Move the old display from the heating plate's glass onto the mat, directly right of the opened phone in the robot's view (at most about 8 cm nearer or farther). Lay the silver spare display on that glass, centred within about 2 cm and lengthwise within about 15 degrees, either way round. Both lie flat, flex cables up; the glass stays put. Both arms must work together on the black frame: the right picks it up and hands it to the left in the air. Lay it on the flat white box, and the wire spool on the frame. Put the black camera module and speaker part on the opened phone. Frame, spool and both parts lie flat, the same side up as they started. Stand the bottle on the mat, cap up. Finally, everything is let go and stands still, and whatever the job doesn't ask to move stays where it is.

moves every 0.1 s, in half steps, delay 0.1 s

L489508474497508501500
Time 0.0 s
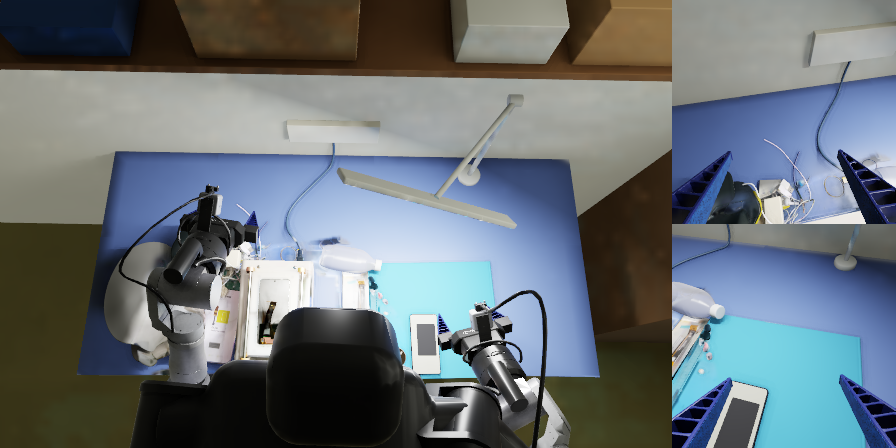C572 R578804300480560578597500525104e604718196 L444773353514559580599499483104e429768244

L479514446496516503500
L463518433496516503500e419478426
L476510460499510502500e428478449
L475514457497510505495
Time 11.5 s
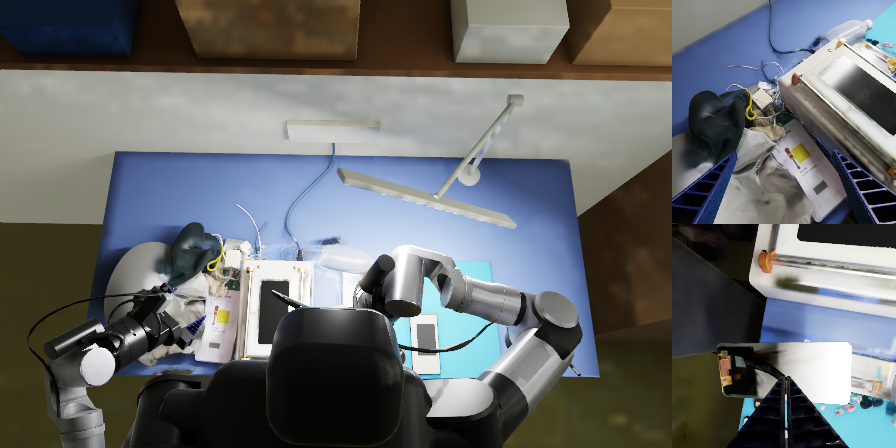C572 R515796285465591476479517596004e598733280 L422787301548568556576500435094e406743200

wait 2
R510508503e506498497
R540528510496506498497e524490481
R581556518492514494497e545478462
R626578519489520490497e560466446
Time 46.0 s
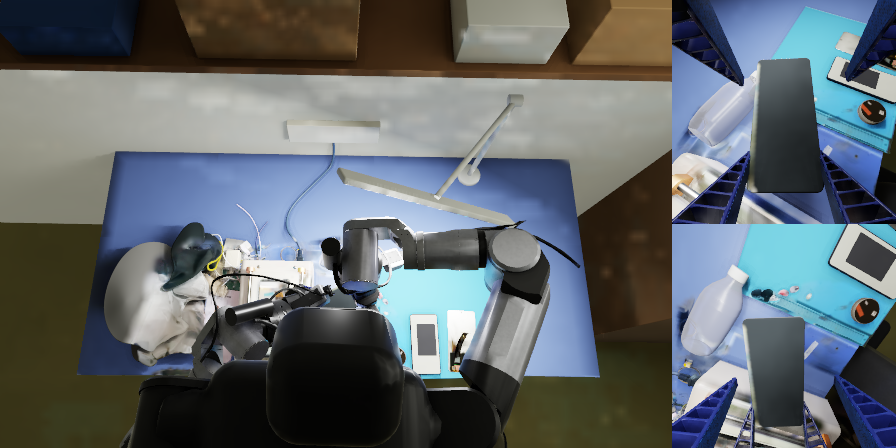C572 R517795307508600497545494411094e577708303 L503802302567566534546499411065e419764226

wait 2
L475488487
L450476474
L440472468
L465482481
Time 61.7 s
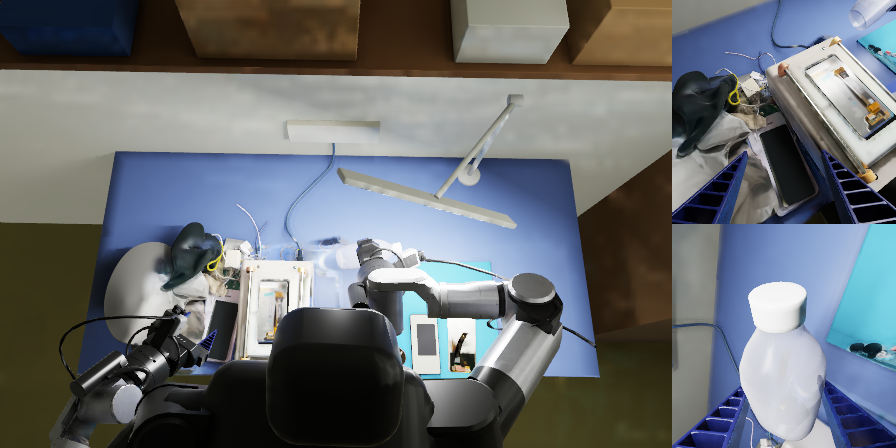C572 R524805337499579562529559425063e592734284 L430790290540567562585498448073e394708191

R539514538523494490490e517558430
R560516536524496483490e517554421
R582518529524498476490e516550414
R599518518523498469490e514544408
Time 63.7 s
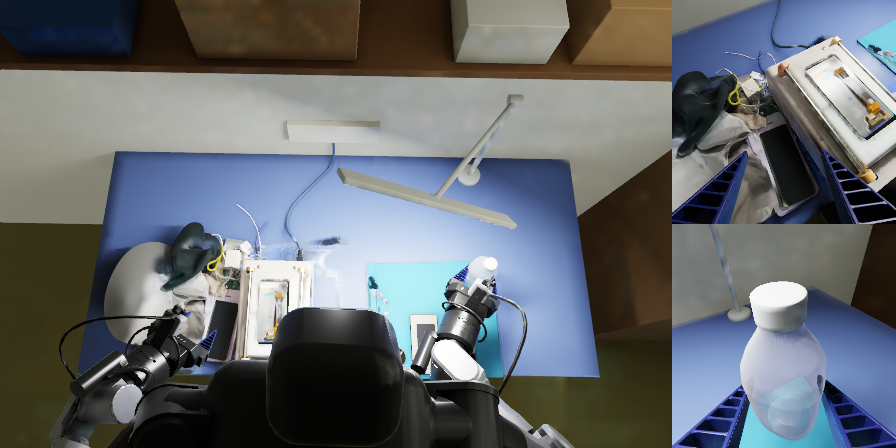C572 R596812326544531584588503452063e596750221 L430790290540567562585498448073e394708191

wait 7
R500504500
R500508500
R498510499
R496510500
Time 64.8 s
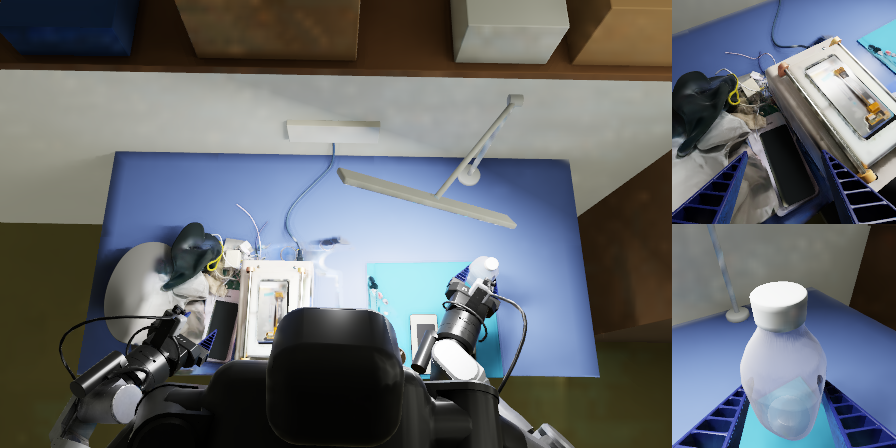C572 R597812326545531584588502452063e596751222 L430790290540567562585498448073e394708191

R494512499
R496512500
R496512500
R496510500
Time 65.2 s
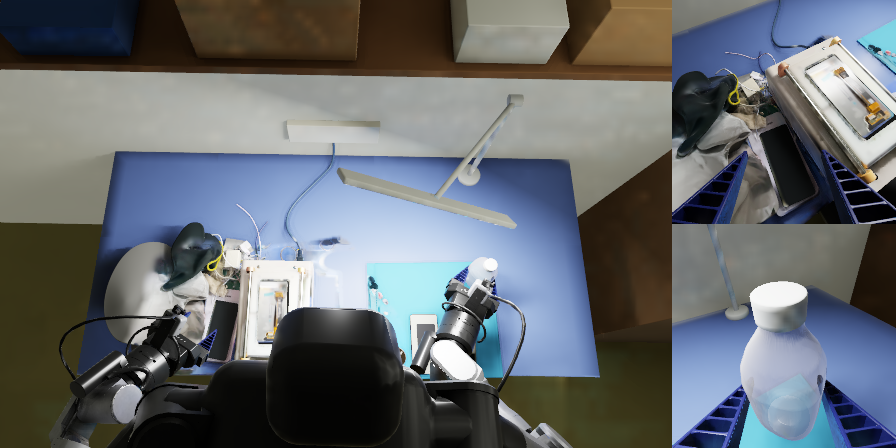C572 R597814326545531584588502452063e595751222 L430790290540567562585498448073e394708191

R494512499499498502490
R496512500
R496512500
R496510500
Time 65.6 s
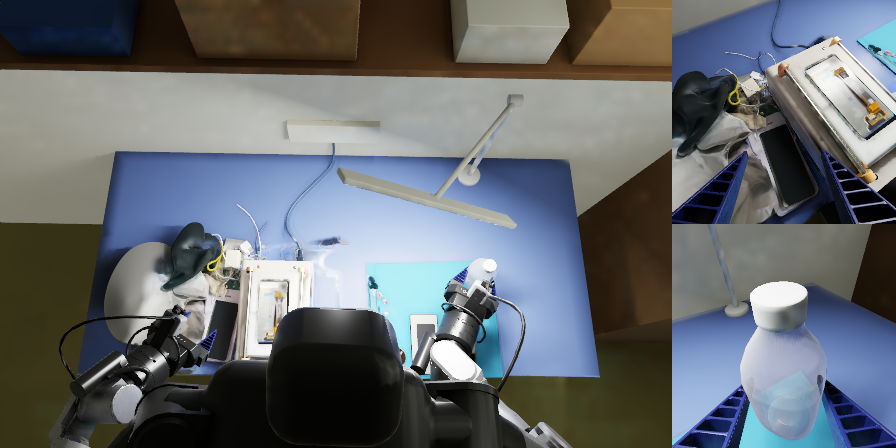C572 R597816326545531584588503452063e595752222 L430790290540567562585498448073e394708191

R494510499
R496508500
R496508500
R496508500
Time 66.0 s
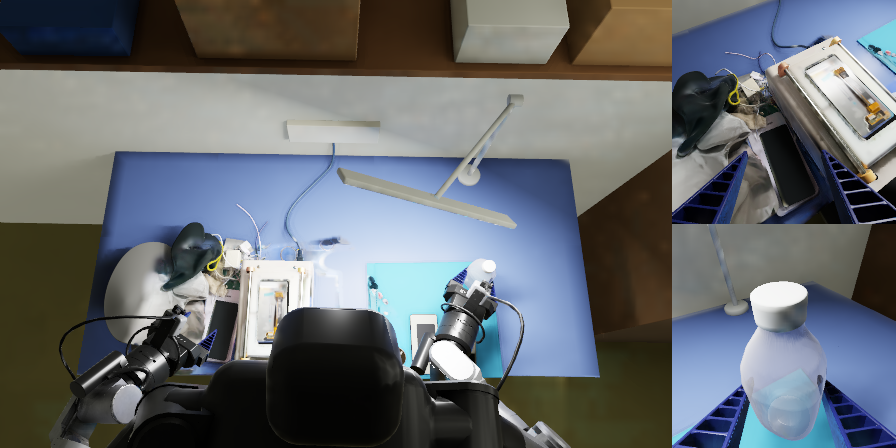C572 R597817326545531584588503452063e594752222 L430790290540567562585498448073e394708191

R496510500
R496510500
R496510500
R500500500500500500490
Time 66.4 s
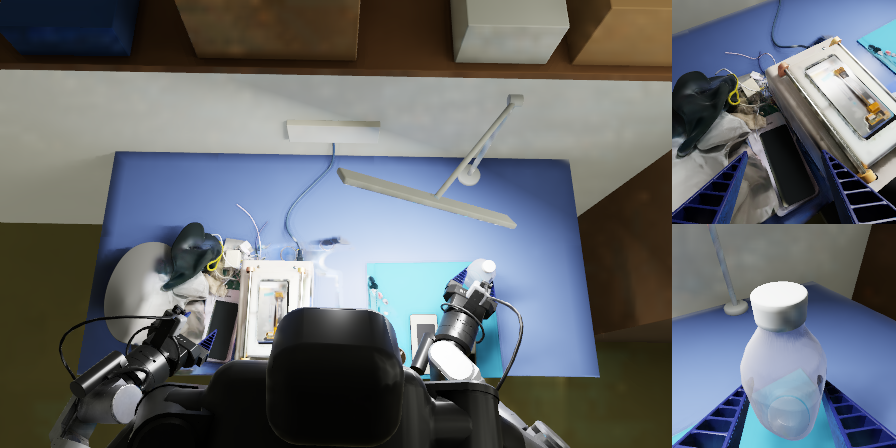C572 R597818326545531584588503452063e594753223 L430790290540567562585498448073e394708191

hold
hold
hold
R501502498500500500535
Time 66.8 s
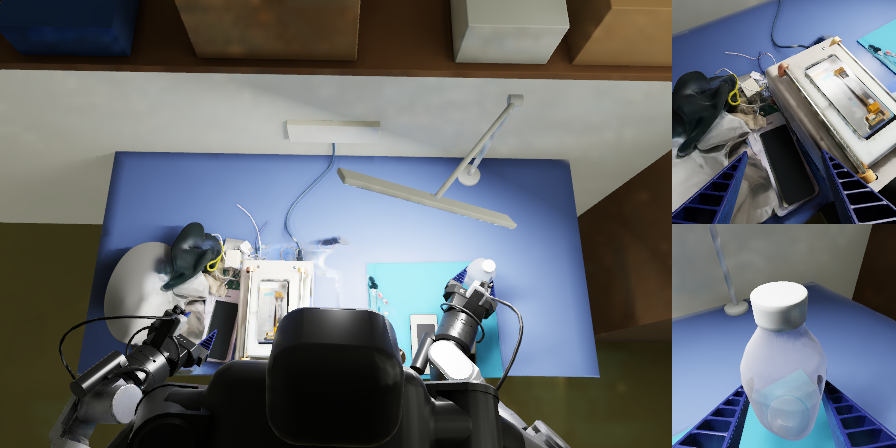C572 R597817326545531584588503452063e594753223 L430790290540567562585498448073e394708191

R501502498500500500535
R501504498500500500529
R499506497499500502509
R498504499
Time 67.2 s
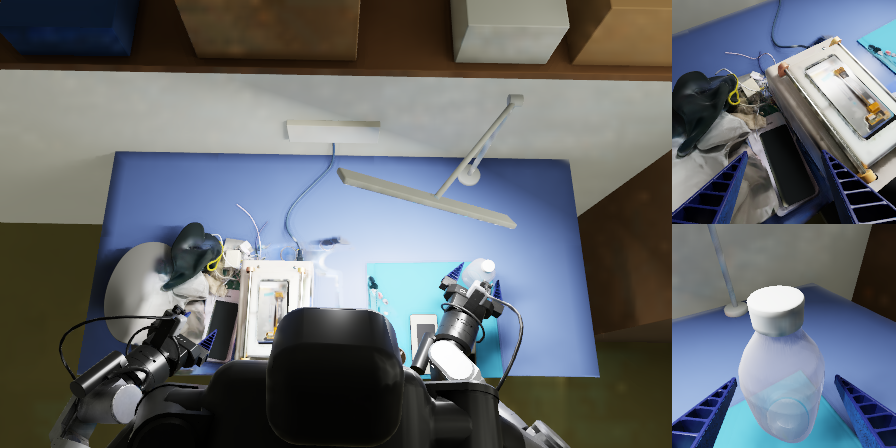C572 R597817326545530584588503452095e594753223 L430790290540567562585498448073e394708191

R496502498
hold
R486470475
R473438452
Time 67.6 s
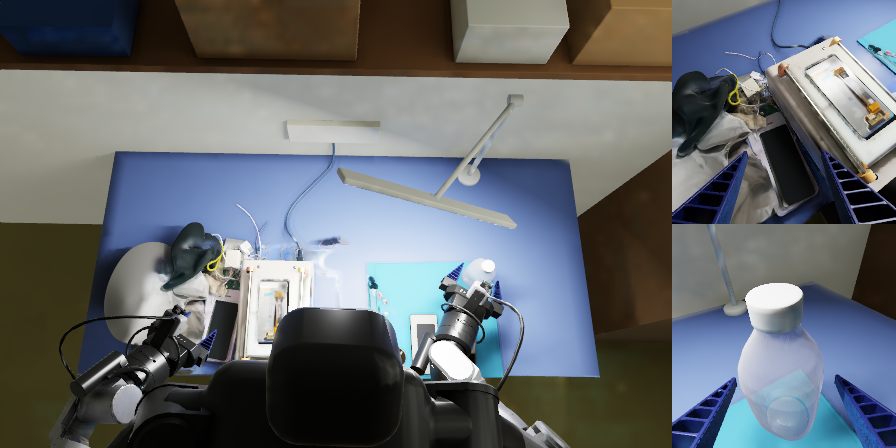C572 R597815324545530584588502452095e595751221 L430790290540567562585498448073e394708191

R470434446487500507473
R471440451475500514473
R475436462476500517460
R474438464475498518470
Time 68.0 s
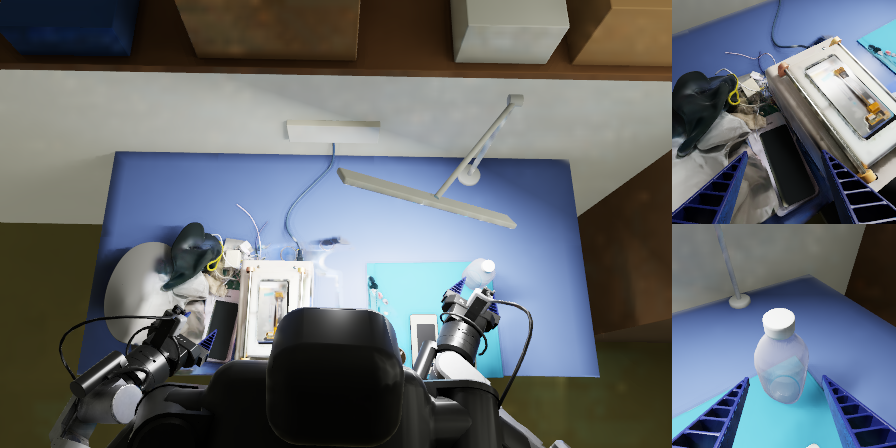C572 R591803314542546578588502452059e601743215 L430790290540567562585498448073e394708191

R485462481485498510482
R494480499498500504495
hold
hold
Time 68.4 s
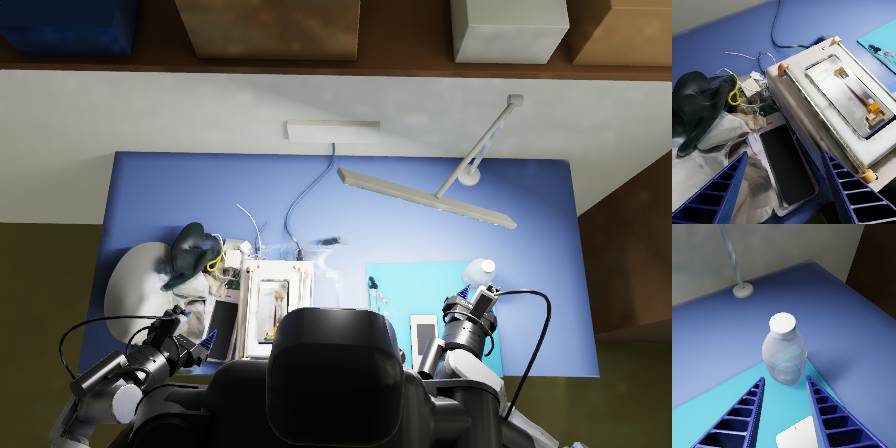C572 R589799311539553575588503452041e605738215 L430790290540567562585498448073e394708191

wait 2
R499504502e498504504
R497518505495500502500e496512512
R492538507487500502500e492522523
R485550512482502504500e489532537
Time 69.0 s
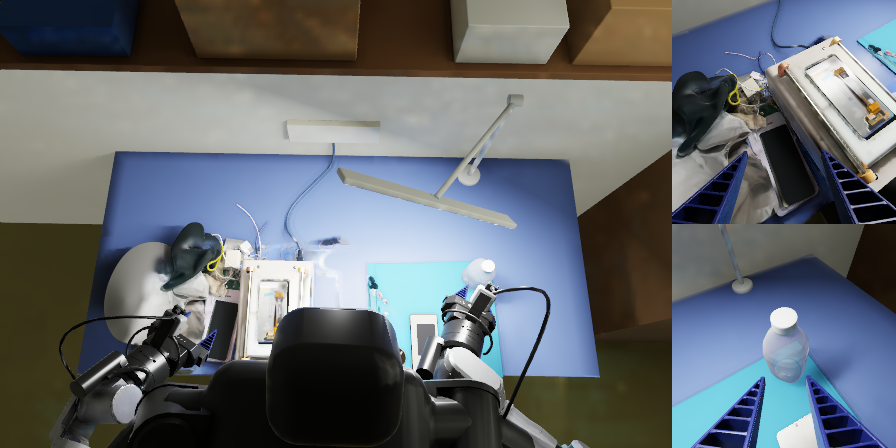C572 R588804312539558571588501452041e603742219 L430790290540567562585498448073e394708191

R472564515477500506500e485540551
R458570521474496507500e482542560
R445574523470494509500e476542571
R431570525468490513500e472540580
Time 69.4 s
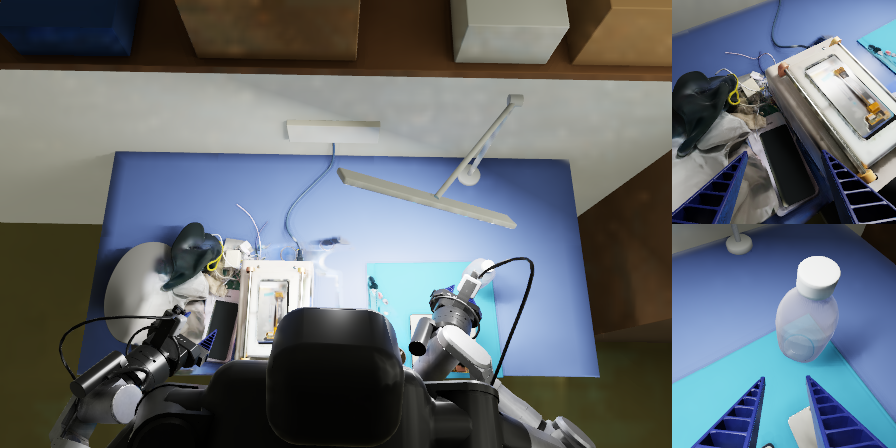C572 R578819315532574558589497455041e599749231 L430790290540567562585498448073e394708191

R418562527467486512500e468536587
R407554526464482513500e462532593
R395540524466478514500e459524596
R392526520468476513500e459514596
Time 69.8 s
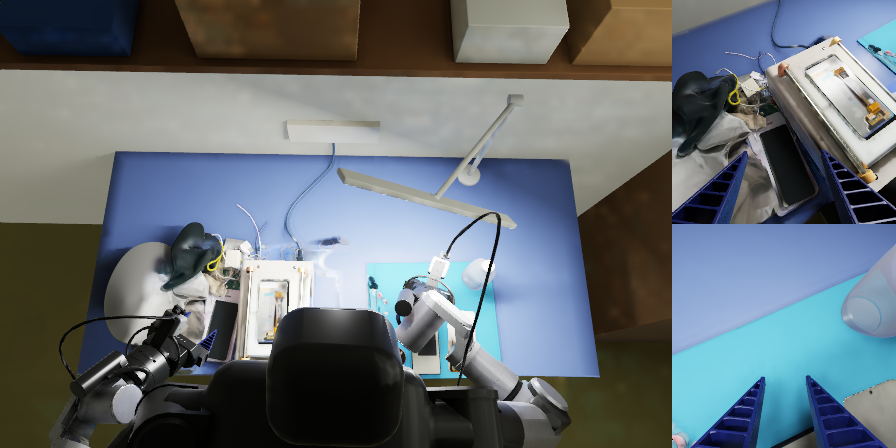C572 R561829319519589543594496466041e593755247 L430790290540567562585498448073e394708191

R391514515468472513500e455506594
R398500510469472511500e456500588
R407492505474474511500e457494577
R419486503477476509500e463490566
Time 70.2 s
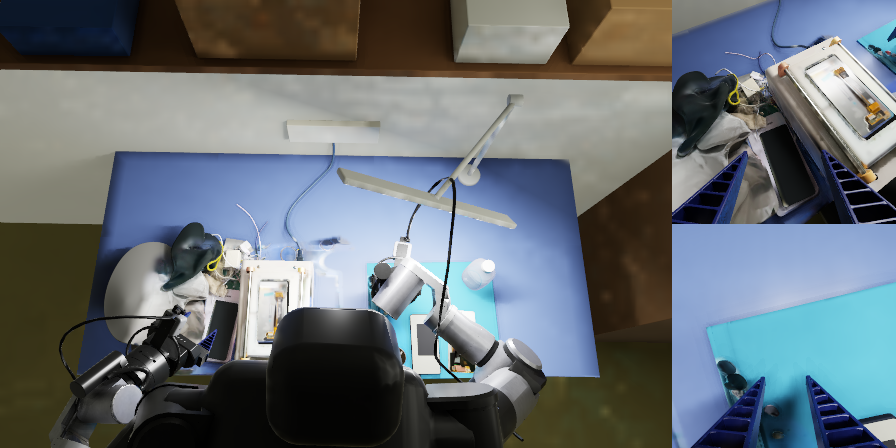C572 R536829320502598522599501488041e584755265 L430790290540567562585498448073e394708191

R437484499483478507500e468490553
R453486500488484505500e476490537
R474494498492490503500e485494524
R491498500e493496510
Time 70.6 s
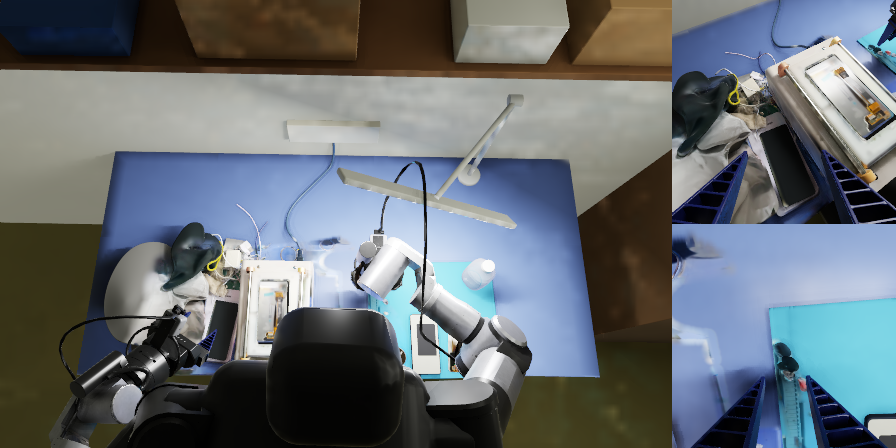C572 R528827320496599514600504498041e579754272 L430790290540567562585498448073e394708191

hold
hold
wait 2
R504512497500506500500
R506524497501510498500
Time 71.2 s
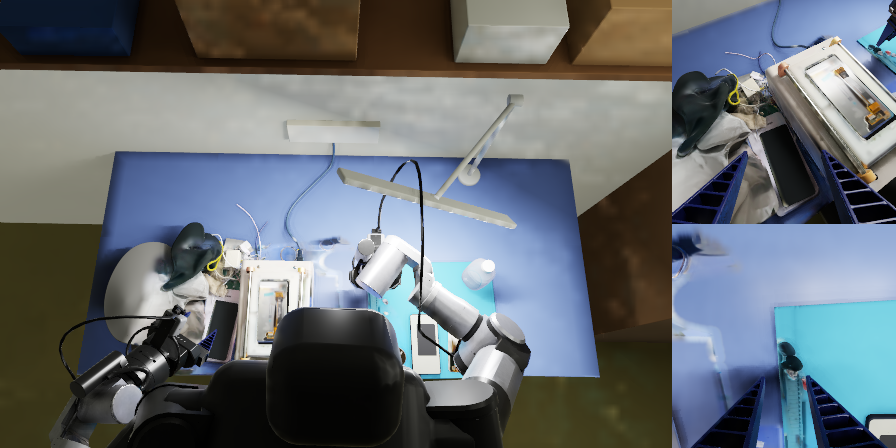C572 R528827320497599514600504497041e579754272 L430790290540567562585498448073e394708191

R507530495500512500500
R505524496498508499500
R505520498
R500516500
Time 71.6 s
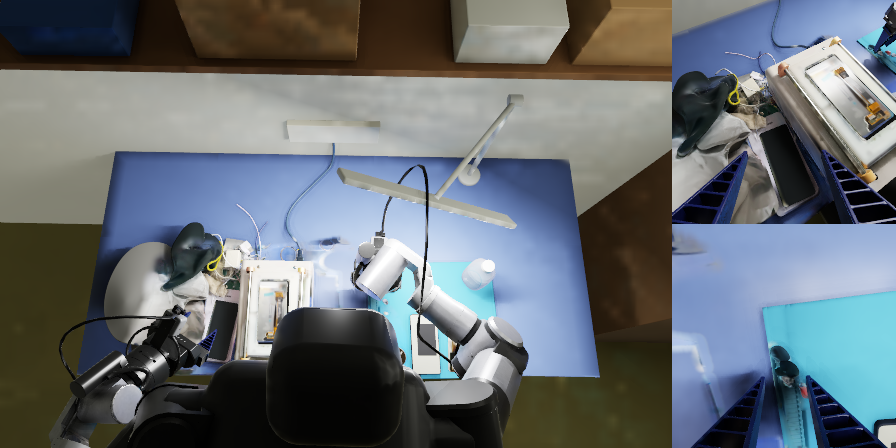C572 R529832319498599514600503492041e578755271 L430790290540567562585498448073e394708191

R500516500
R501516498
R501510498
R501504498
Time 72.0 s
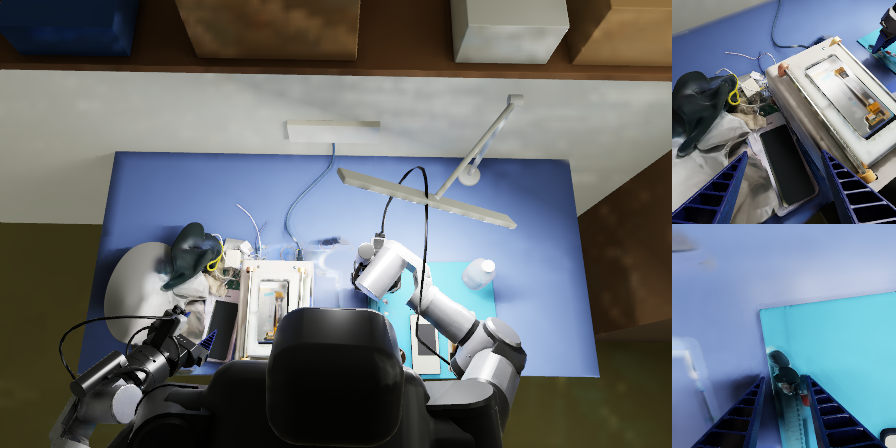C572 R529835319498599514600503492041e577756271 L430790290540567562585498448073e394708191

R500502500502500501471
R500502500502500501471
R501502498500500500483
R501502498500500500491
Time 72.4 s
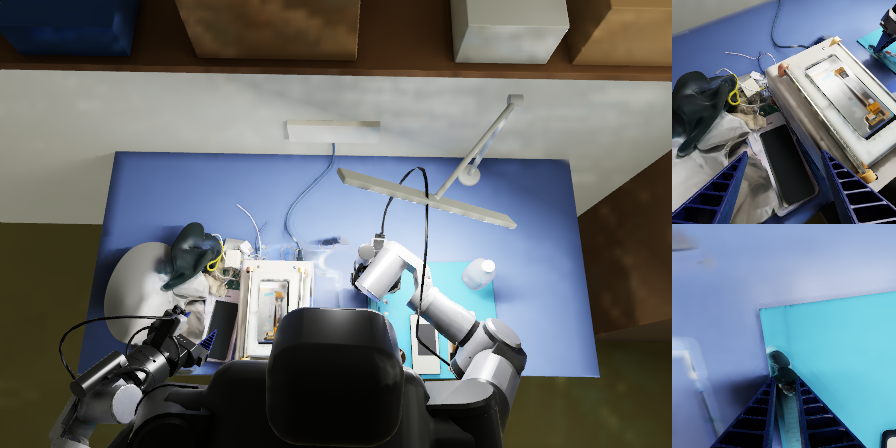C572 R529835319498599514600503492021e578756270 L430790290540567562585498448073e394708191

R500500500500500500491
R500500500500500500491
R505482494
R512464486
R519448476
R524442467e549478492
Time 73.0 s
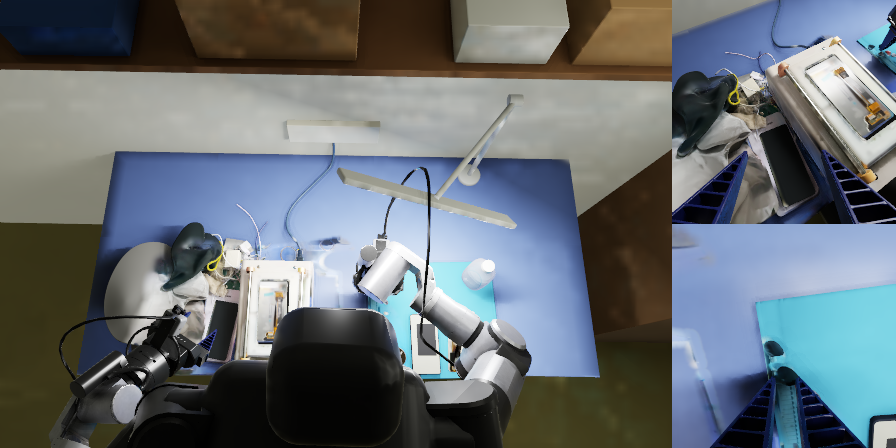C572 R532829316498599514600503492021e581754269 L430790290540567562585498448073e394708191

R516464479e535482498
R505488494
R498498499
hold
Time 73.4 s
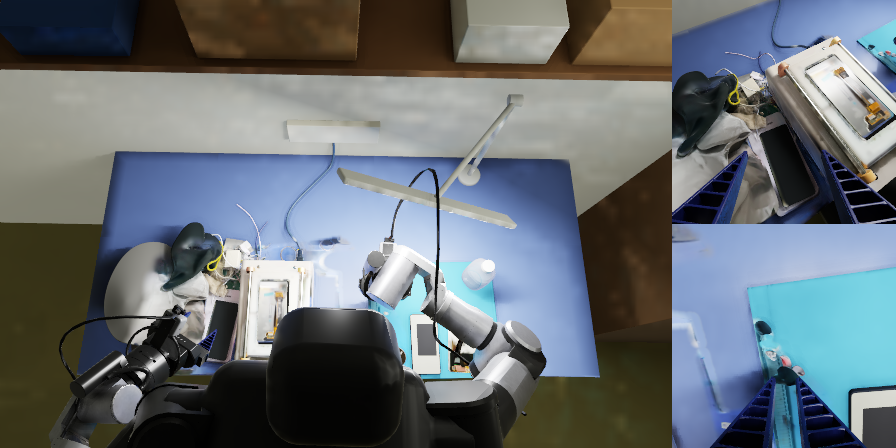C572 R534824313498599514600503492021e586752268 L430790290540567562585498448073e394708191

hold
R508504493e509500491
R535512476502504501490e533496468
R568522448502506501490e561488435
R589524420e579476410
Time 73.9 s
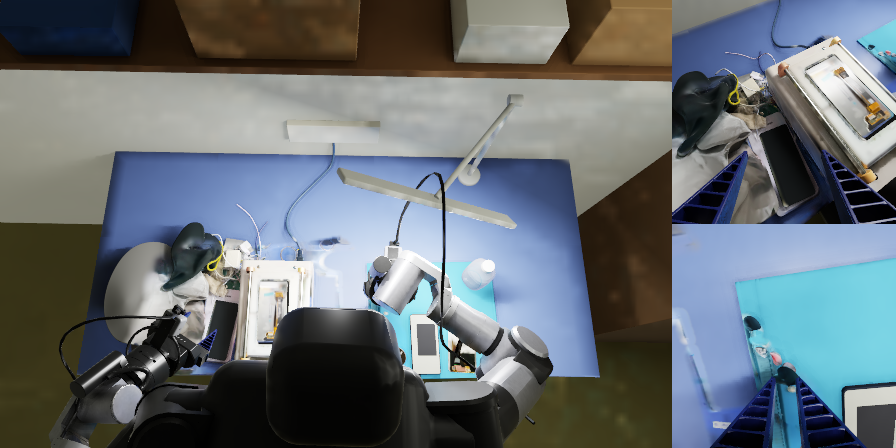C572 R541827308498599515599504490021e593750261 L430790290540567562585498448073e394708191

R590516401501502498490e582460399
R582506392e577446400
R563496393497498501490e564438412
R543490410496496503490e549442433
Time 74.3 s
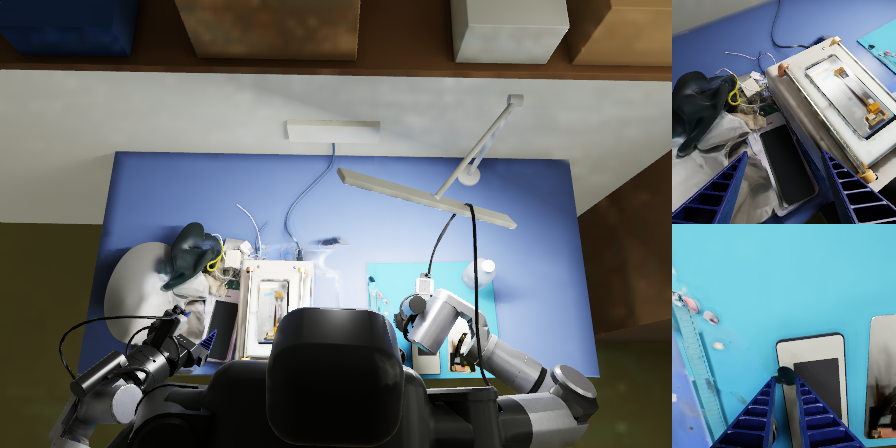C572 R558829288499599515599503490021e606742245 L430790290540567562585498448073e394708191

R523490444e529460459
R508494477e511484483
R502498496
hold
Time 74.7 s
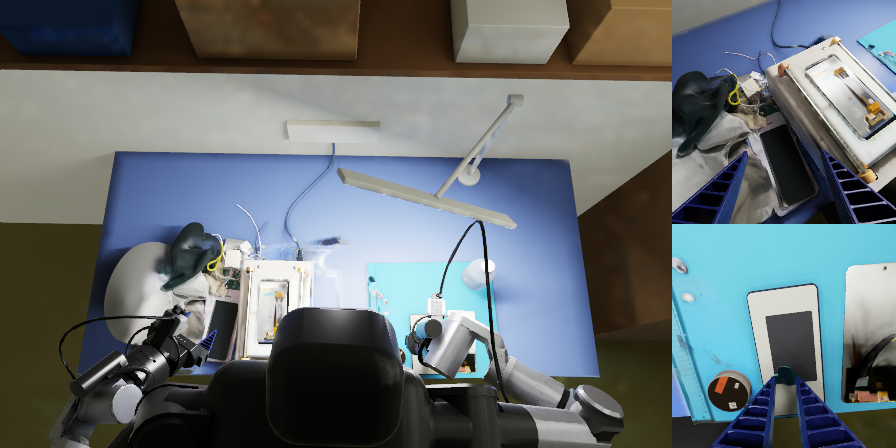C572 R561827280498599514600504491021e611736238 L430790290540567562585498448073e394708191

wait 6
R499506502
R499512502
R498516499
R498518499
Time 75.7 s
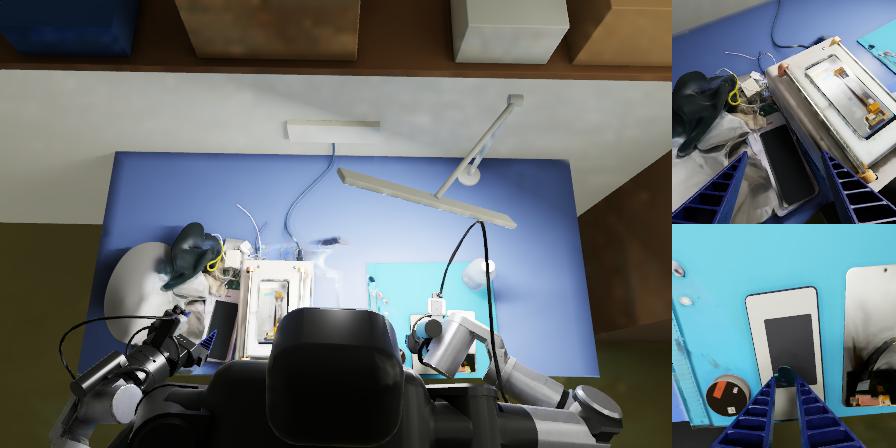C572 R561830281498599514599504490021e611737238 L430790290540567562585498448073e394708191

R498518499
R498518499
R498510499
R498504499
